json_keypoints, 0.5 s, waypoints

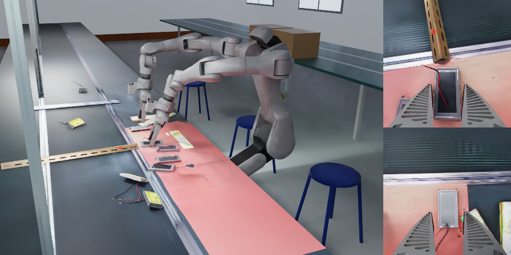R 490 -475 69, 14 0 -99, -1 -100 0, 71. L 497 -228 26, 38 -6 -92, -16 -99 0, 71. Camera 965 1688 815, -32 -88 -34, -94 34 0
{"right": {"points": [473.3, -474.5, 188.3, 490.6, -429.0, 69.5, 490.0, -520.1, 69.5]}, "left": {"points": [451.1, -220.4, 136.1, 490.0, -273.0, 25.6, 504.4, -183.0, 25.5]}}

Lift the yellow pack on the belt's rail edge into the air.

{"right": {"points": [473.3, -474.6, 188.3, 490.8, -428.5, 69.6, 490.2, -520.7, 69.5]}, "left": {"points": [452.2, -219.8, 180.1, 491.2, -272.9, 69.8, 505.7, -182.0, 69.6]}}
